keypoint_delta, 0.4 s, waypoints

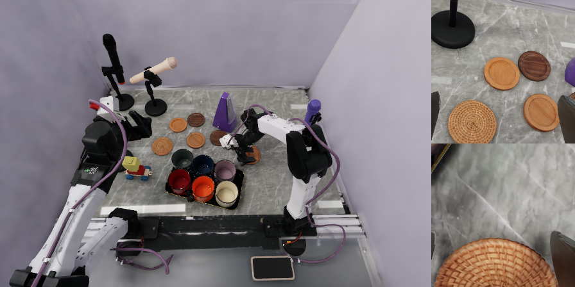R 119 822 427, -53 82 -23, -38 2 92, 89. L -258 563 424, 7 17 98, 96 -27 -2, 89. Camera 858, 2 86 51, 100 -2 0

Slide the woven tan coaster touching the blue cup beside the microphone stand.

R502518500499502503499500503 L500500500
